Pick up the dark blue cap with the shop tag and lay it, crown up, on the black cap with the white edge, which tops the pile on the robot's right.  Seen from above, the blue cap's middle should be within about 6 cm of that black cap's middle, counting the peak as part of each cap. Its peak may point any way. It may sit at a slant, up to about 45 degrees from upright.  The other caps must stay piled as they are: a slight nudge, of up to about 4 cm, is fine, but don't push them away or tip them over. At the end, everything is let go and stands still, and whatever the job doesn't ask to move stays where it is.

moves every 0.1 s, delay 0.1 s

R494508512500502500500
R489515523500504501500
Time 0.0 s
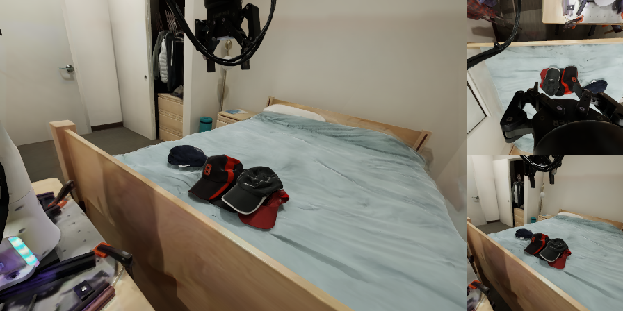C525 R495506362519598496420518557088e380442300

R485520531500506501500
R483524538501507501500
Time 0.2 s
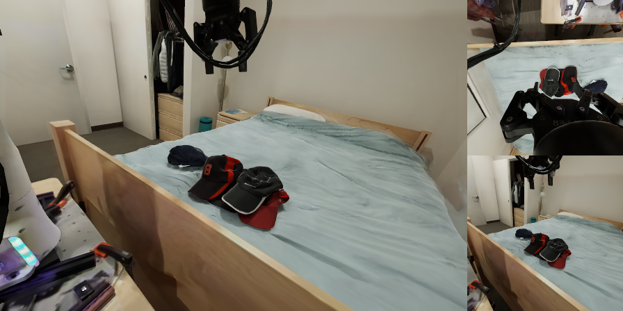C525 R493508364519598495421518558088e381442301

R483525541501508501500
R482526542502508502500
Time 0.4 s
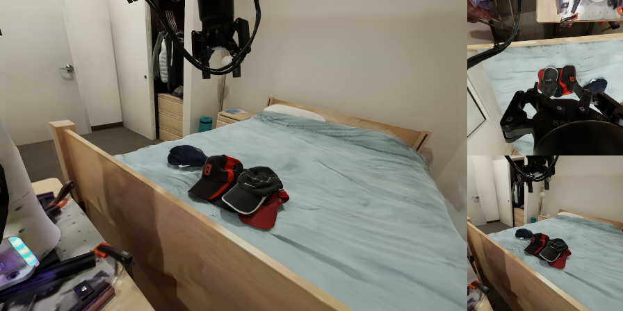C525 R491512369518598494422518560088e382441302

R486520533502507501500
R486520533502507501500
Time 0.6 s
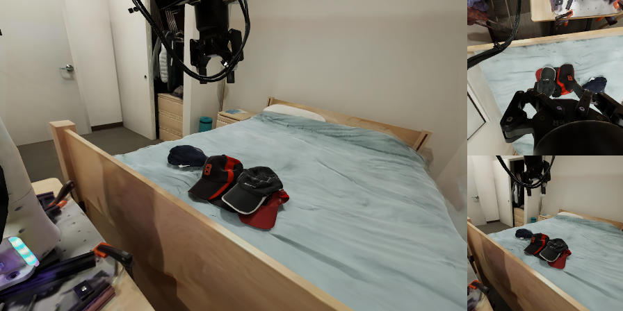C525 R488515375517598494424517563088e383441304

R486520534502507501500
R483522538502508502500
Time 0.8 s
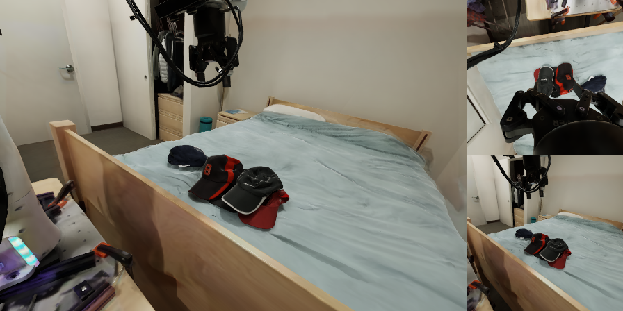C525 R486518379517598493426517565088e384440306

R486519532502507502500
R485520533502507502500
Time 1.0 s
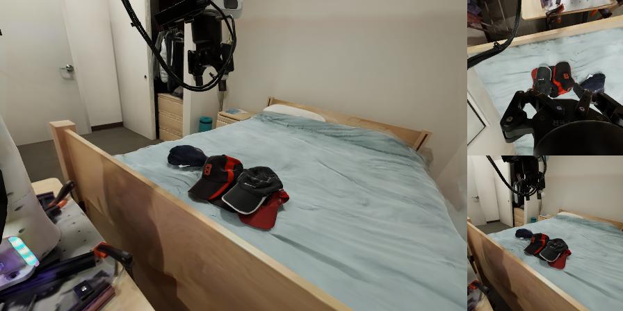C525 R484521384516599493427516567088e386440308

R485520535502508501500
R483522539502508501500
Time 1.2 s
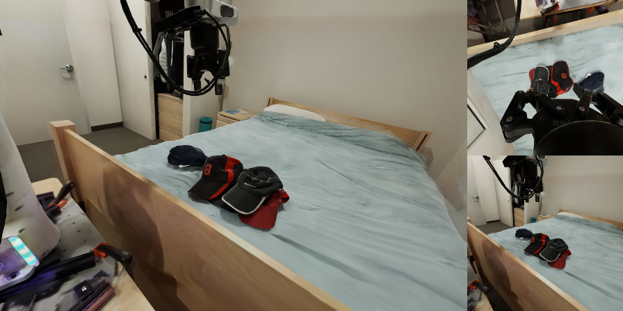C525 R482524389515599493429516569088e387439310

R486518533502507501500
R485519534502507502500
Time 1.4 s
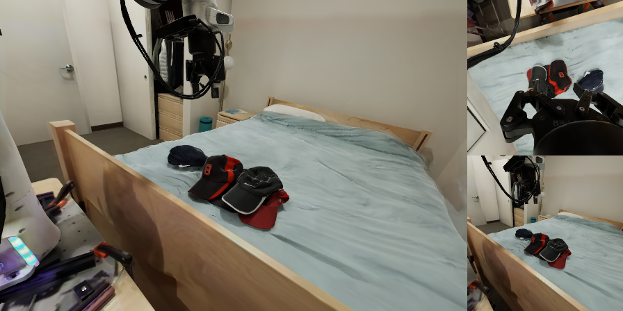C525 R479527394514599492431516571088e389439313

R485519536502508502500
R484520541502508502500
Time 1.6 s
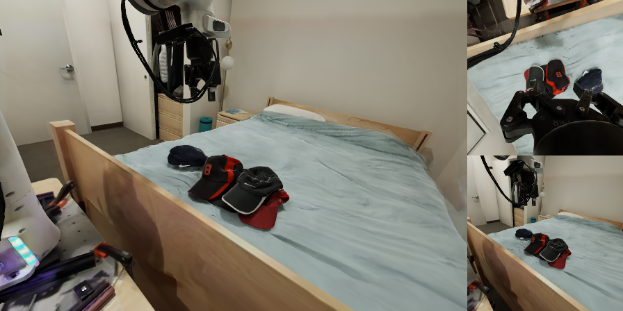C525 R477531398514599492433515573088e390439315

R487515535501507502500
R487516537501507502500
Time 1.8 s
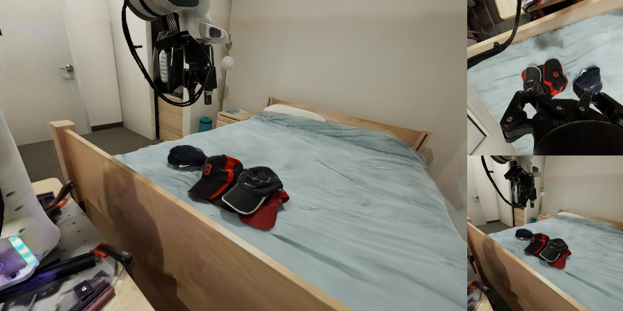C525 R474534403513599492435514575088e392438318

R488517539502508502500
R486519544502509502500
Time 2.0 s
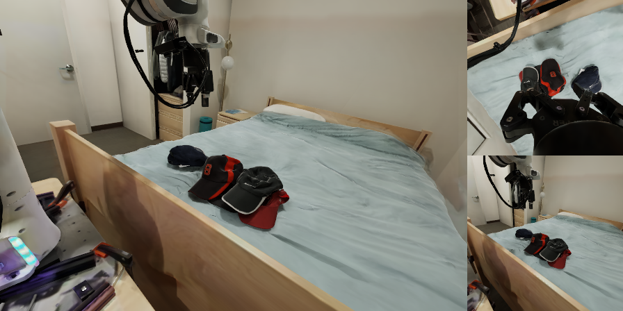C525 R472537407512599492437514576088e394438321

R488515537502507502500
R487516538501507502500
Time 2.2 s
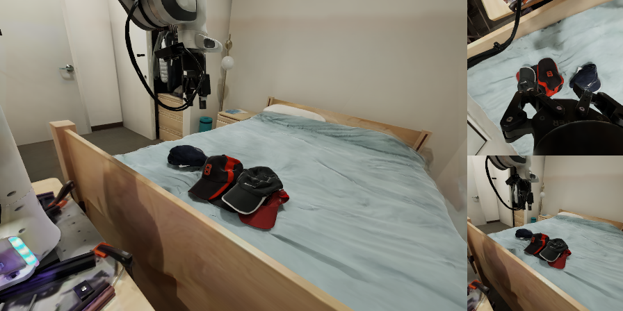C525 R470540412511599492440513579088e396439324

R487517540502508502500
R485519544502509502500
